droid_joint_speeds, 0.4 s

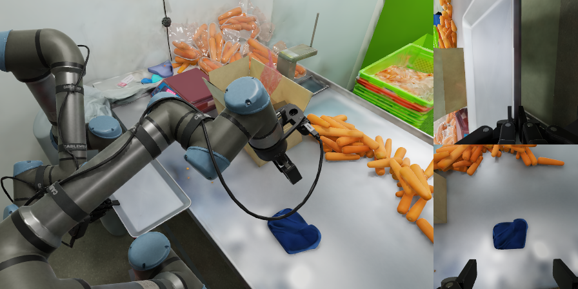R joints -73 -55 -110 -78 84 15, 376 -357 418, 48 1 -88, 0 -100 -2, 88. L joints -199 -100 -121 -90 135 -48, -54 -29 118, 82 17 -55, -54 -9 -84, 7. Camera -12 -742 991, 33 65 -69, 89 -45 0

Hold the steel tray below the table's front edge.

[0.00, 0.00, 0.00, 0.00, 0.00, 0.00, 0.00, -0.10, -0.05, -0.02, -0.02, 0.02, -0.12, 1.00]
